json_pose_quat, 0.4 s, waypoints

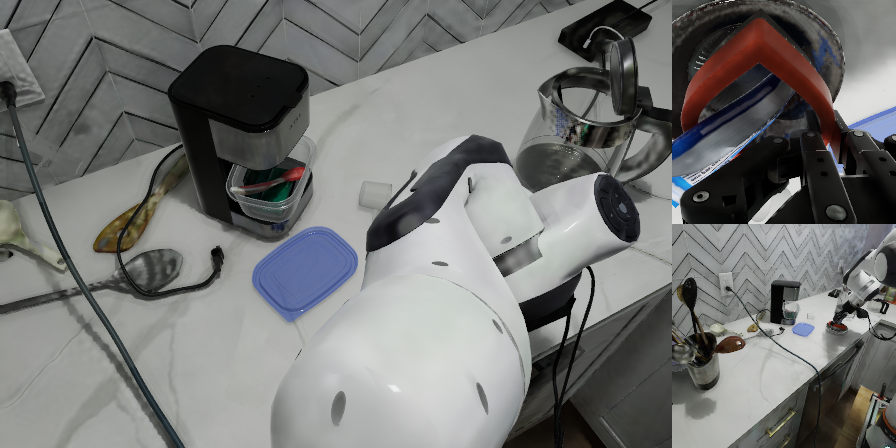R 427 -412 57, 45 18 -87, 12 96 26, 13. Camera 151 -74 779, 48 -33 -81, -57 -82 0
{"arm": {"position": [0.427, -0.412, 0.057], "rotation": [0.224, 0.090, 0.964, 0.113], "gripper": 0.013}}

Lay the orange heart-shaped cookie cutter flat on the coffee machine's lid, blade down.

{"arm": {"position": [0.426, -0.412, 0.193], "rotation": [0.225, 0.089, 0.964, 0.114], "gripper": 0.000}}
